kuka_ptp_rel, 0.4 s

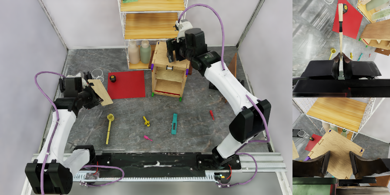R joints 24 94 92 -26 3 0, 440 -102 289, 82 35 -45, 39 -92 0, 69. L joints 0 55 48 -42 10 -32, 257 254 161, 65 -19 -74, 30 -83 47, 6. Camera -189 12 955, 50 2 -87, 0 -100 -3

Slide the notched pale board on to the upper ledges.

R: PTP_REL {A1 -0.01, A2 -0.05, A3 -0.05, A4 0.01, A5 -0.01, A6 0.00}
R: GRIP(70.5)
L: PTP_REL {A1 -15.64, A2 -6.42, A3 -6.80, A4 6.97, A5 -11.90, A6 -12.47}
L: GRIP(0.0)
